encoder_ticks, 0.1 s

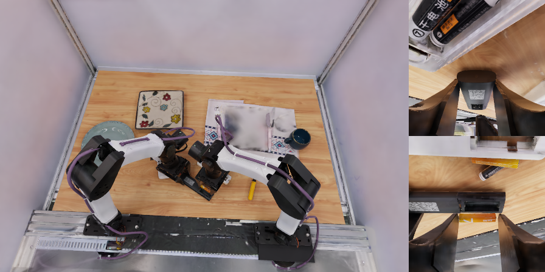R joints 55 103 68 -54 -1 87, 152 -27 47, 0 1 -100, -52 -85 -1, 43. L joints -38 103 57 -43 11 -97, 194 66 14, -11 -16 -98, 85 -52 -1, 39. Camera -106 -17 937, 47 1 -88, 4 -100 1
2676,3216,2825,1428,2038,3037,43,1610,3218,2702,1555,2170,946,39

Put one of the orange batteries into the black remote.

2675,3227,2802,1449,2038,3031,31,1610,3216,2701,1550,2174,947,24
